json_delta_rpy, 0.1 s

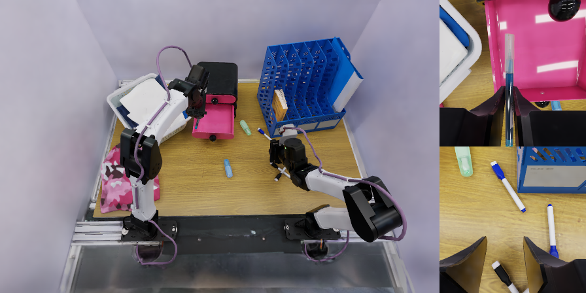R 315 -198 72, 86 16 -49, 18 -98 0, 45. L 424 122 169, 47 -8 -88, -10 -99 3, 10. Camera -170 42 962, 49 0 -87, -1 -100 0

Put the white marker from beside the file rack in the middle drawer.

{"right": {"position": {"x": 2.4, "y": -11.0, "z": -0.9}, "rotation": {"roll": 0.0, "pitch": 0.2, "yaw": -0.6}, "grip": 0.52}, "left": {"position": {"x": 2.7, "y": -1.5, "z": -1.3}, "rotation": {"roll": 0.0, "pitch": -0.1, "yaw": 0.2}, "grip": 0.02}}
